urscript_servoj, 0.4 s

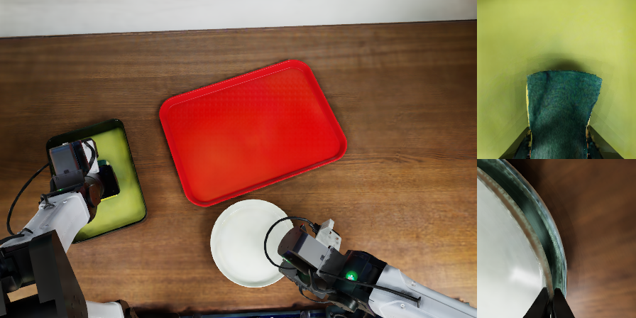R joints 54 58 23 -35 0 91, 116 -83 43, 20 29 -94, -54 -76 -35, 3. L joints 15 91 38 -7 -1 -1, 328 336 28, 47 14 -87, 30 -96 1, 35. Camera 26 25 889, 37 -1 -93, -4 -100 0
servoj([0.9436, 1.0052, 0.4008, -0.6115, -0.0015, 1.5939]) # right
rq_move(246) # right
servoj([0.2561, 1.5939, 0.6637, -0.1216, -0.0183, -0.0179]) # left
rq_move(159) # left

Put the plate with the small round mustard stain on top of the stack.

servoj([0.9505, 1.0016, 0.4092, -0.6115, 0.0058, 1.6003]) # right
rq_move(255) # right
servoj([0.2561, 1.5939, 0.6654, -0.1241, -0.0183, -0.0179]) # left
rq_move(175) # left
